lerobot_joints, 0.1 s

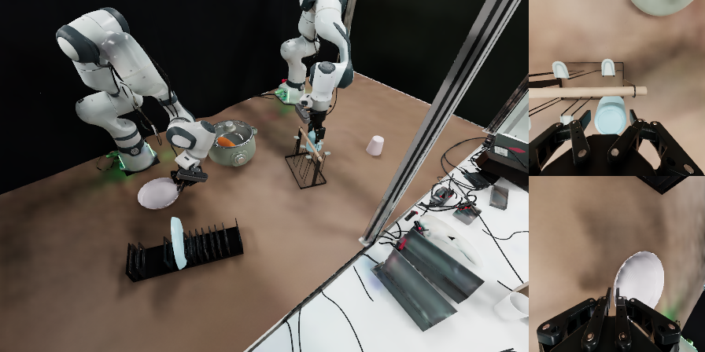R joints 3 12 25 -149 -35 130 78, 305 -438 25, -17 -48 -86, -30 -81 51, 12. L joints -6 20 -30 -114 14 130 67, 495 201 142, -3 1 -100, -94 35 3, 80. Camera 1164 -592 913, -56 41 -72, 59 80 0
{"right_j1.pos": 2.9, "right_j2.pos": 11.9, "right_j3.pos": 24.9, "right_j4.pos": -149.0, "right_j5.pos": -34.7, "right_j6.pos": 130.2, "right_j7.pos": 77.6, "right_grip.pos": 13, "left_j1.pos": -6.4, "left_j2.pos": 20.4, "left_j3.pos": -30.5, "left_j4.pos": -113.9, "left_j5.pos": 14.0, "left_j6.pos": 130.2, "left_j7.pos": 66.6, "left_grip.pos": 92}

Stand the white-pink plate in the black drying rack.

{"right_j1.pos": 2.8, "right_j2.pos": 12.4, "right_j3.pos": 24.7, "right_j4.pos": -149.5, "right_j5.pos": -34.7, "right_j6.pos": 131.7, "right_j7.pos": 77.8, "right_grip.pos": 14, "left_j1.pos": -5.7, "left_j2.pos": 17.7, "left_j3.pos": -31.2, "left_j4.pos": -115.1, "left_j5.pos": 12.9, "left_j6.pos": 130.2, "left_j7.pos": 67.2, "left_grip.pos": 92}
